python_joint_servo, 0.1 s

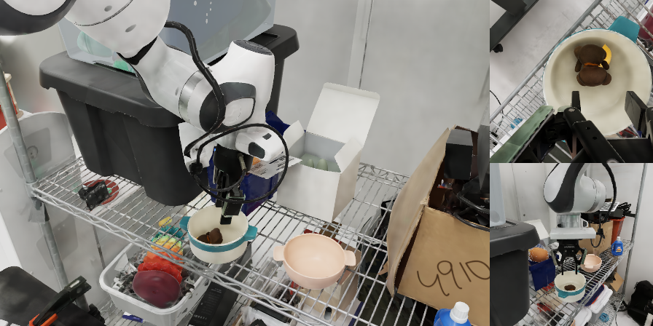R joints 5 40 -3 -101 13 134 34, 631 49 91, -11 13 -99, 67 75 2, 50. Camera 84 -394 672, 68 48 -55, 58 -81 0
arm.servo_j([0.088, 0.701, -0.056, -1.755, 0.223, 2.336, 0.593])
arm.gripper.move(0.050)

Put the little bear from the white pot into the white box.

arm.servo_j([0.087, 0.694, -0.055, -1.765, 0.224, 2.336, 0.588])
